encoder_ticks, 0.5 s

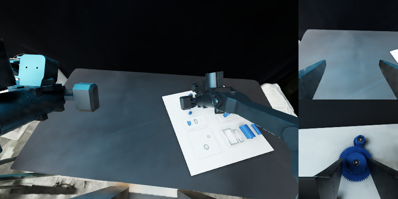R joints 6 116 77 -17 -4 -6, 491 -184 35, 54 12 -83, 22 -97 0, 39. L joints 0 70 74 -44 1 0, 352 243 282, 77 -2 -64, -2 -100 0, 85. Camera 159 27 541, 54 3 -84, 4 -100 0
2120,3372,2924,1850,2007,1985,39,2046,2840,2895,1544,2060,2051,85

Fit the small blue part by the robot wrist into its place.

2015,3388,3021,1755,1949,1885,39,2046,2840,2895,1544,2060,2051,86
